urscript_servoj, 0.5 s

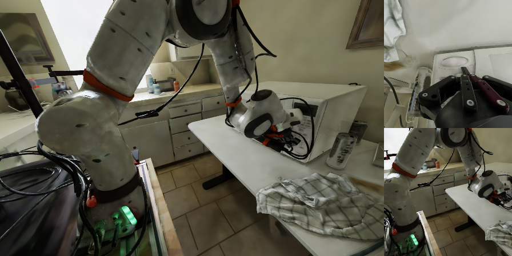R joints -7 39 3 -118 7 196 -8, 718 -73 87, 60 -7 -79, 9 100 -1, 0. Camera 92 -385 469, 35 84 -41, 90 -43 -9
servoj([-0.1228, 0.6884, 0.0446, -2.0520, 0.1138, 3.4266, -0.1434])
rq_move(255)

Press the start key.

servoj([-0.1164, 0.6828, 0.0374, -2.0141, 0.1165, 3.3737, -0.1396])
